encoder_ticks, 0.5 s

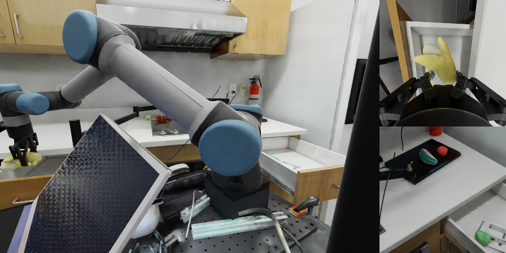R joints -48 -33 59 -120 -96 -35, 541 632 192, 12 -3 -99, 97 -23 12, 63. Camera -387 362 503, 86 -45 -24, -46 -89 0
1501,1674,2720,681,959,1649,63

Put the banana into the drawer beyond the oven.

1500,1721,2722,631,959,1649,23
